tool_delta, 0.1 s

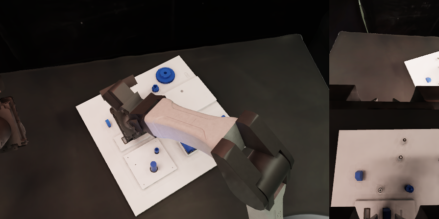R -86 773 356, -27 86 43, 85 0 53, 30. L -326 589 271, -19 66 73, 97 1 24, 27. Camera 809, 0 87 49, 100 0 0

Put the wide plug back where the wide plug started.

R499501502500499500499 L500500500500500500499
